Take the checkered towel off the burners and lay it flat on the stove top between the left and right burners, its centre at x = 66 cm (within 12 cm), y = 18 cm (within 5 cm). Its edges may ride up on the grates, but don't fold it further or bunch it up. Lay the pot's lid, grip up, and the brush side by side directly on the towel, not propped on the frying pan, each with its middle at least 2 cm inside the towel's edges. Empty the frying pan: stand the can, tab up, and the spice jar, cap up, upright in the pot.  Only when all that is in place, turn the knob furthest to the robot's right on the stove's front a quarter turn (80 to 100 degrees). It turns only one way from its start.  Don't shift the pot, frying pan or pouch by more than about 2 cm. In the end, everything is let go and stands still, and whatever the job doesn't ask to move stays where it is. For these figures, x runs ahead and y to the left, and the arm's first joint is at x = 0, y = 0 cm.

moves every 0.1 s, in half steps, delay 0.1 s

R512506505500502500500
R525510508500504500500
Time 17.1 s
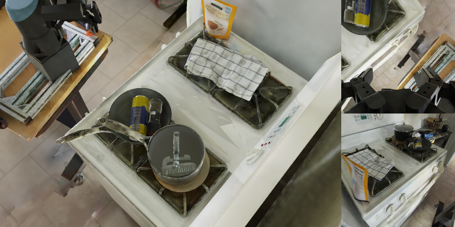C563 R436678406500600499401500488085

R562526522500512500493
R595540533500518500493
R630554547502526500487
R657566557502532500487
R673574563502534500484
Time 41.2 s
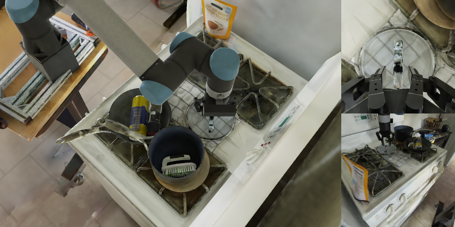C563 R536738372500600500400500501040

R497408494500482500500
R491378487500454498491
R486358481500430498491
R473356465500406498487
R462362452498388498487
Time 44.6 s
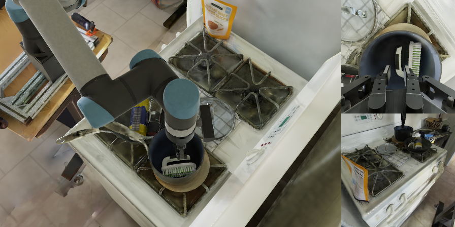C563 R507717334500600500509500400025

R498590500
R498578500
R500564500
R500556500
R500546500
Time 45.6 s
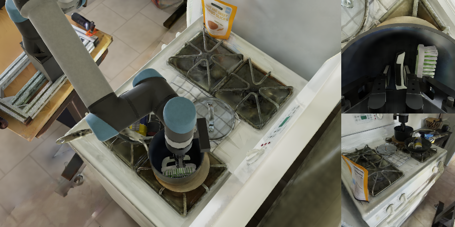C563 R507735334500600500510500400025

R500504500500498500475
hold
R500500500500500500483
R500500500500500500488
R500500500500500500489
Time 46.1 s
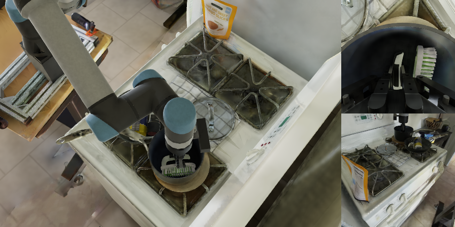C563 R507736334500600500511500401011

R500500502500500500489
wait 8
R500482500
R500468500
R500424500
R500380500
R502350500
R502332502
R501354530498492500490
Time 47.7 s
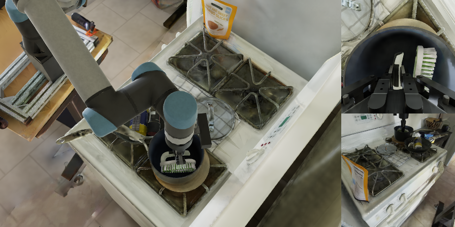C563 R506726334499600501511501401011

R500380558498484498490
R500416608498470498490
R500444651498458498490
R498464685498448498490
R498478707498442498490
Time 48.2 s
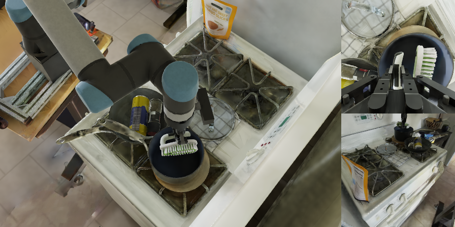C563 R506711345499600501521501402011

R497484719498440498490
R497486725498438498490
R497494725498436498490
R497502723498434498490
R496528692498436498490
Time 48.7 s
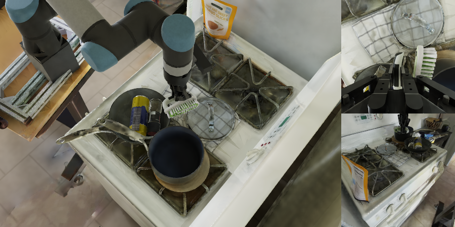C563 R506710377499600501550501413011

R496552662498438498490
R497594610500444500490
R499628570500448500490
R500644538500462500490
R502652520498474498490
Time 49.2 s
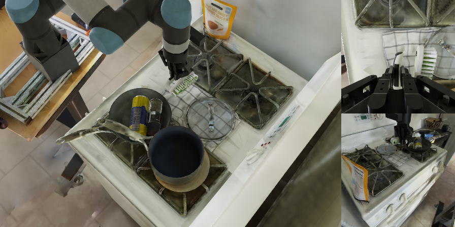C563 R505721399499600501574501432011

R501632510498484498490
R501610506498492498490
R502584504
R502564502
R502542502
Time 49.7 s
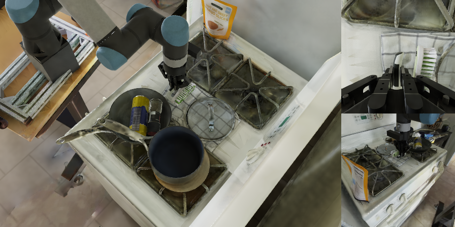C563 R505740401500600500579500439011

R502524500
R504512500500498500514
R504504500500498500514
R504500500500500500514
R504498500500500500514
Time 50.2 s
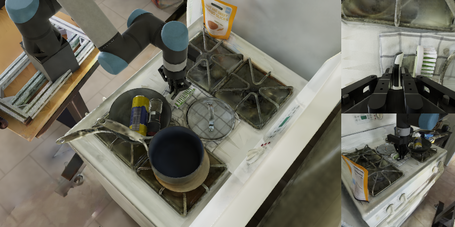C563 R505745401500600500579500439012

R504496500500500500513
R504496500
hold
hold
hold
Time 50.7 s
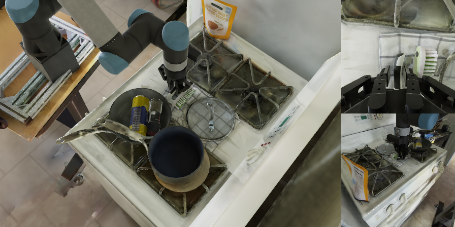C563 R505745401500600500580501439025

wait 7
R498486500
R498472500
R498434500
R498398498500498500500
R493358489500486500520
R486330481502474500520
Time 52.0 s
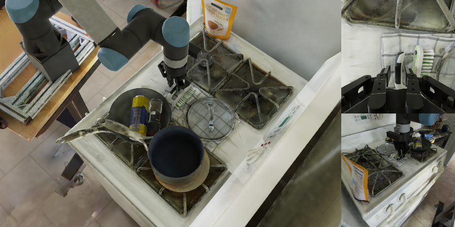C563 R505739401499600501580501440025

R468328457502462500533
R454334435504454500533
R431370401504448500528
R412404371504444500516
R398440348504444498509
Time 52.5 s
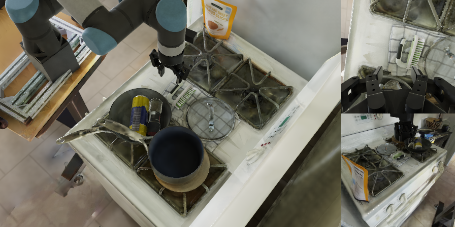C563 R500716394498600502590503456055

R389466333504444498500
R395482339504450500500
R402490350504454500500
R423494382502466500500
R441498408502474500500
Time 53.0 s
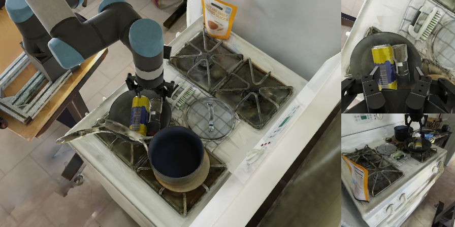C563 R485711371497600504598503482061

R462498440502484500500
R475500463502490500500
R486500481
R493500489
R497500494
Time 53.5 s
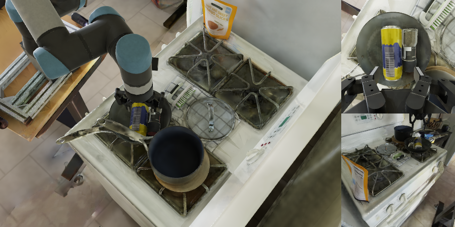C563 R479710362497600504600503491061

R498500496
hold
hold
hold
hold
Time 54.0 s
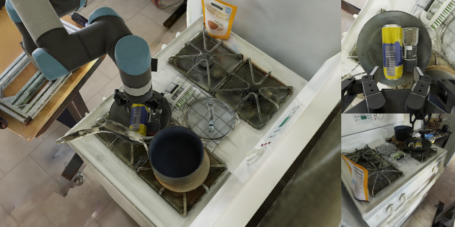C563 R479710362497600505600504492061

hold
R494512501502500498500
R490526503
R477556506509500495500
R469582509513500493500
R469592509513500493500
R473596509511500493500
R481588506509500495500
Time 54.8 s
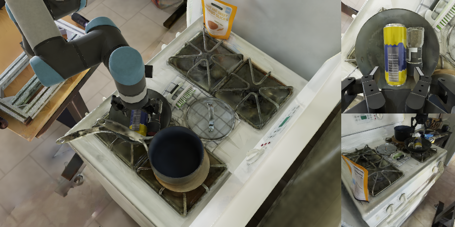C563 R476718362499600509600501492061

R489580505
R485564505
R482548504502502500500
R477538506500504500500
R473530505500506500500
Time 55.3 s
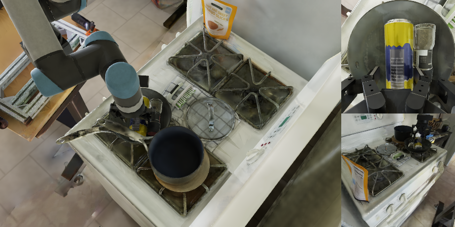C563 R473729362501599512600500492061

R478530504500506500500
R482532504
R488530503
R492530503
R494524503
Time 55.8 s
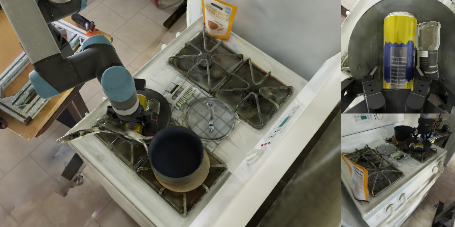C563 R470733363501599511599500489061

R496516504
R498512504500502500460
R498508502500502500460
R498506502500502500460
R498504502
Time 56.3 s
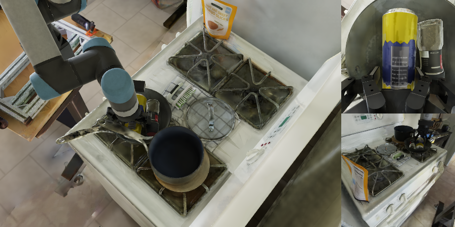C563 R470735363502599511599500489057

R498504502500500500460
R498504504500500500460
R498502504500500500460
R498502504
R498502504
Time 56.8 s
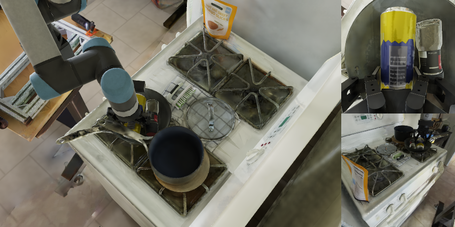C563 R470735363502599511599499488054

R498502504
R498502504
R498502504
R498502504
R498502504
R498502504
R498502504
R498502504
R498502504
R498502504
R498502504
R498502504
R498502504
R498502504
R498502504
R498488504
R498472504
R502436516
R509400527
R526376527489506507490
R538360524479510512490
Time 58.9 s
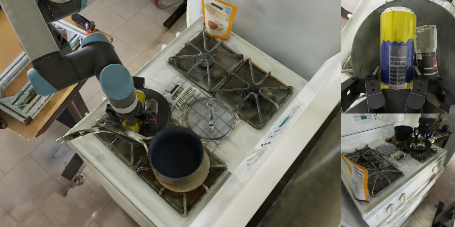C563 R470730364501599512599500488054

R560352500453522526490
R577344477432532538490
R591340456413540548490
R598336441401546553490
R598348423394550556490
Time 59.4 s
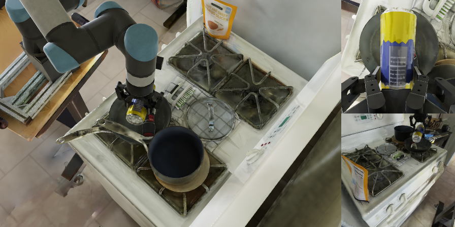C563 R478710363485598489596511474054

R593360408390550558490
R581386387388550558490
R571408368388550560490
R558436351390548558490
R548456340394546556490
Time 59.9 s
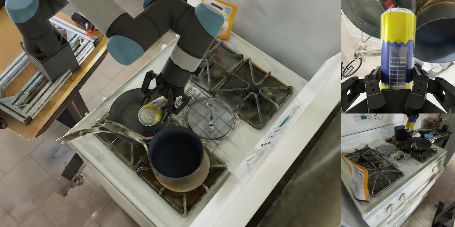C563 R490692348448570450579516441054

R538472357411536548490
R532482376426528539490
R525488410447518529490
R516492437464510521490
R510494461477506512490
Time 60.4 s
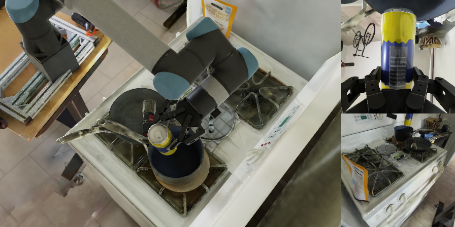C563 R495689328425529441563504422054

R506494478487502507490
R503494488494500503490
R503494494
R502494496
R502494498
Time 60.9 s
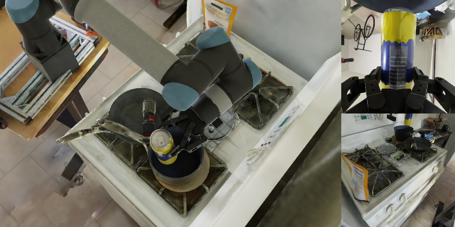C563 R495689325423522440561501421054

R502494498
R502496498
hold
hold
hold
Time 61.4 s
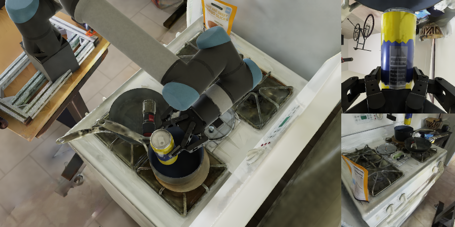C563 R496688324423522440562500421054

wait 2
R502514504
R503526506502500500490
R503558506
R505586507
R503608506
R503620506
R502610504
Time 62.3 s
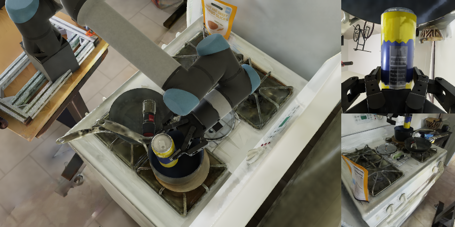C563 R496697325423522440562501421054

R502596504
R500576504
R500562504
R500550504
R500540504
